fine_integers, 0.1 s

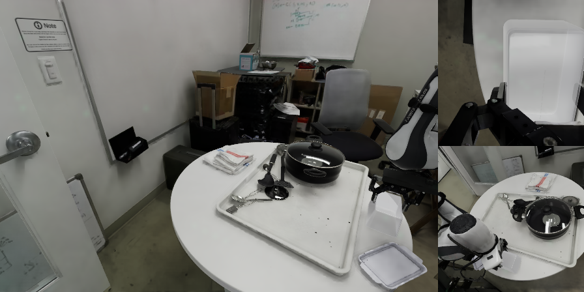R 382 -195 68, -1 0 -100, 99 15 -1, 75. Camera 411 603 593, 62 -63 -46, -72 -70 -1
38171,-19505,6816,-20423,-23799,140,7512

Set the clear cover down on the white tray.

38632,-19572,6466,-20541,-23747,7,8779
